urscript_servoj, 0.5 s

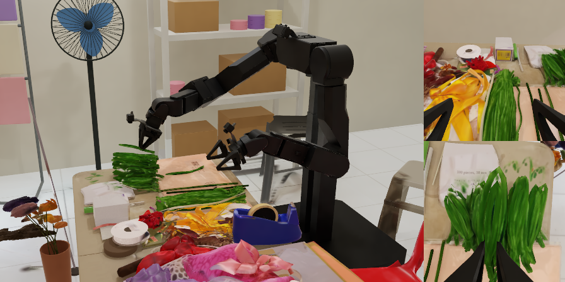R joints -57 10 61 -62 -50 -43 64, 627 -85 143, 47 1 -88, 0 -100 -1, 13. L joints -1 -5 1 113 5 1 -43, 446 225 176, 93 -1 -36, -1 -100 -1, 99. Camera 985 1688 821, -32 -88 -34, -94 34 0
servoj([-0.9918, 0.1751, 1.0585, -1.0825, -0.8742, -0.7470, 1.1233]) # right
rq_move(221) # right
servoj([-0.0180, -0.0944, 0.0116, 1.9804, 0.0852, 0.0114, -0.7586]) # left
rq_move(3) # left

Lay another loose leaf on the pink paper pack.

servoj([-0.9913, 0.1871, 1.0698, -1.0919, -0.8653, -0.7497, 1.1275]) # right
rq_move(255) # right
servoj([-0.0205, -0.0983, 0.0152, 1.9766, 0.0902, 0.0092, -0.7513]) # left
